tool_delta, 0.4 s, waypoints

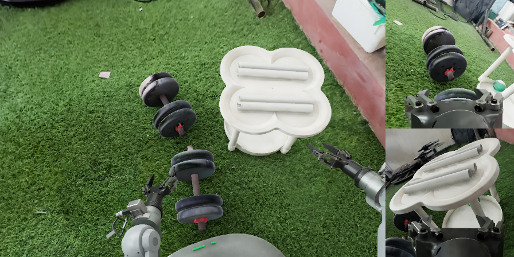R 433 915 390, -48 43 76, 84 47 26, 87. L -104 979 312, 12 52 84, 87 -46 16, 87. Camera 1245, 0 90 45, 100 0 0

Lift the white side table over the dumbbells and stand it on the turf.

R600589510504513542490 L514611552479504463491
